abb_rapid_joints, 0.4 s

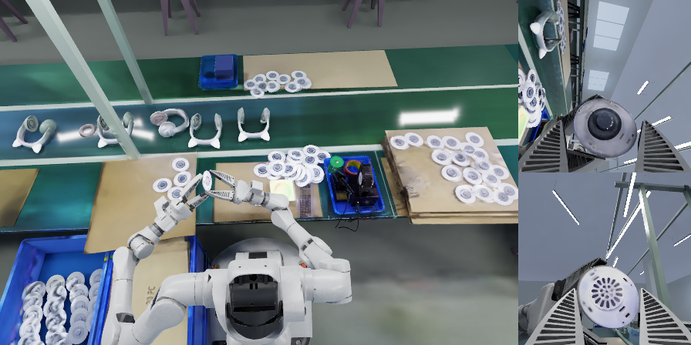R joints -46 -7 -44 -52 56 37 72, 467 182 297, 5 85 53, 100 -7 1, 85. L joints 105 41 -26 -110 -147 52 -2, 453 202 305, 70 -71 13, 1 19 98, 109. Camera -194 -31 1414, 53 1 -85, -2 -100 -3
T_ROB_R: MoveAbsJ [-45.7,-7.1,-43.8,-52.3,56.3,37.1,72.3], vmax, fine, tool0;
T_ROB_R: g_MoveTo 85.0;
T_ROB_L: MoveAbsJ [104.6,40.8,-25.9,-110.1,-146.6,52.0,-1.5], vmax, fine, tool0;
T_ROB_L: g_MoveTo 108.5;

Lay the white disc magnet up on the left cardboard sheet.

T_ROB_R: g_MoveTo 83.5;
T_ROB_L: MoveAbsJ [104.4,40.8,-25.9,-110.2,-146.9,51.9,-1.3], vmax, fine, tool0;
T_ROB_L: g_MoveTo 107.3;
